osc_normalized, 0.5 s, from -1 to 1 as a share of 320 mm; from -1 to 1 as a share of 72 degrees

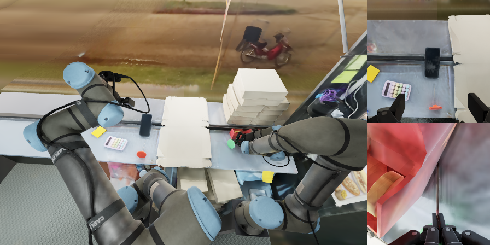R 453 -293 28, 19 58 -79, -81 -37 -46, 3. L 371 367 437, 48 2 -87, 2 -100 -1, 88. Camera -116 40 948, 62 4 -78, 6 -100 0

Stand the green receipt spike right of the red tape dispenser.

[-0.041, -0.034, 0.161, -0.001, -0.052, 0.025, 0.99, 0.000, 0.000, 0.000, 0.000, 0.000, 0.000, -1.00]
